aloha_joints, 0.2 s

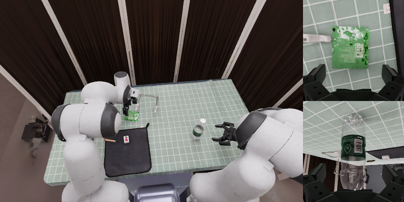R joints -13 3 -35 -152 59 107 -20, 337 -355 147, 38 78 -50, -90 44 1, 85. L joints -4 21 -2 -122 0 139 46, 552 184 92, -7 0 -100, -99 14 7, 85. Camera -85 20 1101, 57 0 -82, -2 -100 -2
[-0.075, 0.359, -0.040, -2.132, 0.009, 2.418, 0.804, 1.00, -0.231, 0.050, -0.606, -2.649, 1.024, 1.863, -0.352, 1.00]

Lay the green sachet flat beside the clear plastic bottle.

[-0.082, 0.423, -0.038, -2.091, 0.027, 2.445, 0.812, 1.00, -0.231, 0.050, -0.606, -2.649, 1.024, 1.863, -0.352, 0.99]
